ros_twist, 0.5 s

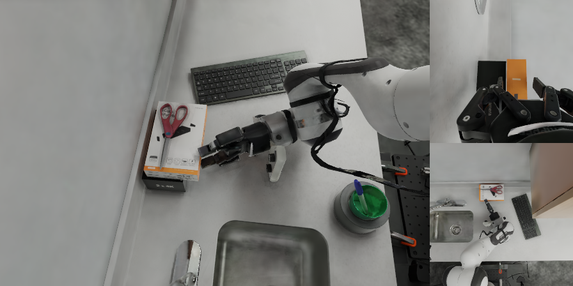R 715 -13 98, 89 46 0, 0 1 100, 62. Camera 648 303 809, 5 -45 -89, -100 -9 -1

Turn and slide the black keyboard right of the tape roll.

twist: {linear: {x: -0.066, y: -0.033, z: 0.119}, angular: {x: 0.00, y: -0.01, z: 0.00}}
gripper: {position: 0.023}
